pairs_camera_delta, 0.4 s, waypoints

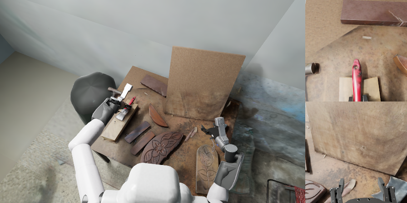R 356 156 1147, -17 -41 89, 98 -16 11, 70. L -179 29 1347, 22 4 97, 87 43 -22, 21. Camera 1260, 2 -49 -87

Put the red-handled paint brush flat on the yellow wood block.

L: position x=+1 y=+3 z=+4 rotation rx=-0.1 ry=+0.3 rz=-0.2 grip=+15
